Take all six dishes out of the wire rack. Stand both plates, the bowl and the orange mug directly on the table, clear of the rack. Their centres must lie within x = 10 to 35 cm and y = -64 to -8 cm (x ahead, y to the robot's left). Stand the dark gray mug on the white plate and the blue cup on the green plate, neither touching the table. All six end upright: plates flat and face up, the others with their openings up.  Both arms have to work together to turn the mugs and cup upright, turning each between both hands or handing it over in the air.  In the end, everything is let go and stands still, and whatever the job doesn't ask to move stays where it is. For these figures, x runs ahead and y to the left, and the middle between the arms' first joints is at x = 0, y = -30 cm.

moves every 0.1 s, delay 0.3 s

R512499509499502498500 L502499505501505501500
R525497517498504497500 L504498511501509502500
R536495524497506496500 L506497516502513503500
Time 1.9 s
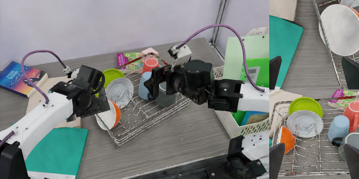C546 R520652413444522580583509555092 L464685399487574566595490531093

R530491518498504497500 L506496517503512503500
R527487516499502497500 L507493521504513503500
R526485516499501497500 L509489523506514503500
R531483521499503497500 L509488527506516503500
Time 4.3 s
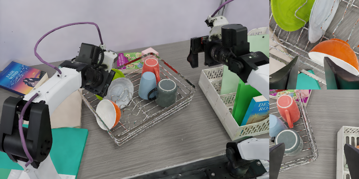C546 R560649441471540587595499532092 L473684424527572563587509452037

L507488518506511500500
L507488517505511500500
L507488516505511500500
L506488513504508500500
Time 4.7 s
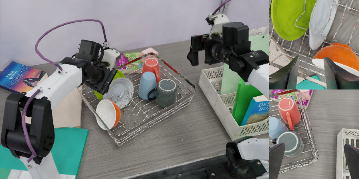C546 R560647441471539587595499532092 L475683428533571562581512443037

L505490509504506500500
L504491506503504499500
L503491505503503499500
L504491505503503498500
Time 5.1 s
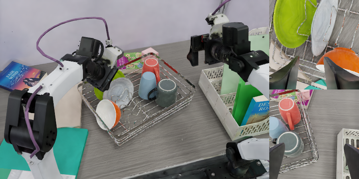C546 R560647441471539587595499532092 L476683431536571561578514438037

L503491505503503498500
L503491506503502498500
L502493505
L501496504
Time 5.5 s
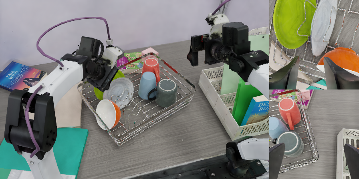C546 R560647441471539587595499532092 L476682431537570561576515437037

L500499502
hold
hold
hold
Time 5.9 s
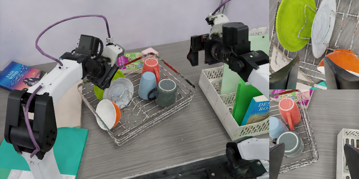C546 R560647441471539587595499532092 L477680431539569561575515436037

hold
hold
hold
hold
hold
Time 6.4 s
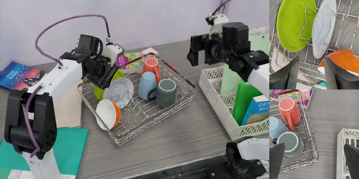C546 R560647441471539587595499532092 L476680432539568562576515436037

hold
L503505502500501501500
L506509504
L507513506
L507515506
L506516507
L506518506
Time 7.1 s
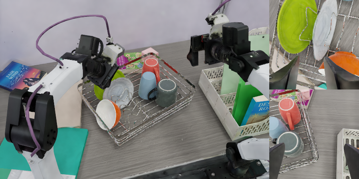C546 R560647441471539587595499532092 L477682433539568562576515436037

L506519505
L505517501
L505516499
L505515498
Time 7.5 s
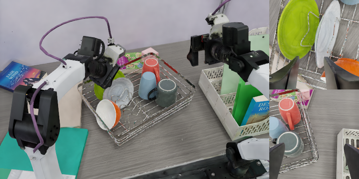C546 R560647441471539587595499532092 L478684437539567563576516436037

L505516499
L506518499
L506518498
L505516497
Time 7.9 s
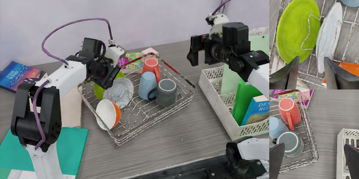C546 R560647441471539587595499532092 L478687438539567563576516436037

L505513495
L504510494
L504509494
L504509493
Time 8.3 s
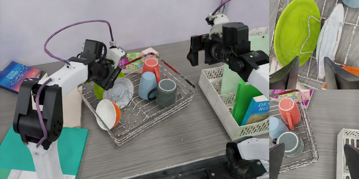C546 R560647441471539587595499532092 L479689440539567563576516436037

L504509493
L503509493
L501506496
L499502499
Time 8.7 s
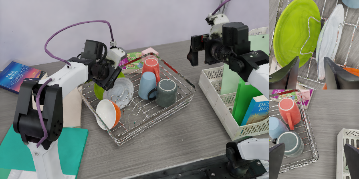C546 R560647441471539587595499532092 L479690440539567563575516436037

hold
hold
hold
L500499500500500500464
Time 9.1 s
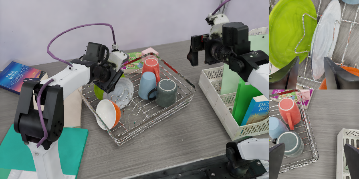C546 R560647441471539587595499532092 L480692438539568562575516436037

L500499500500500500464
L500499500500500500477
hold
hold
